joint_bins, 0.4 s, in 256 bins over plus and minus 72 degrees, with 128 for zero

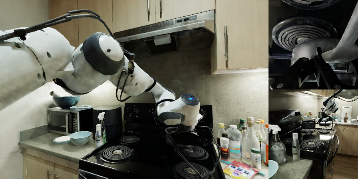R joints -2 56 -26 -76 80 145 -82, 813 -259 120, 64 12 -76, -16 99 2, 36. Camera 18 -295 425, 92 38 0, 38 -92 -2

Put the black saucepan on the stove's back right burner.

124 141 128 144 126 129 134 1
